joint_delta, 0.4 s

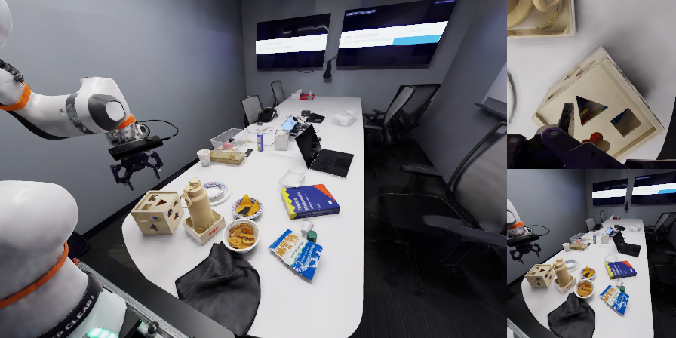R joints 34 -15 -5 -158 -6 141 -39, 329 178 277, -2 -6 -100, -95 31 0, 87. Camera 32 -413 641, 76 38 -52, 42 -91 -5

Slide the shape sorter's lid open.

R542565532507479560442500
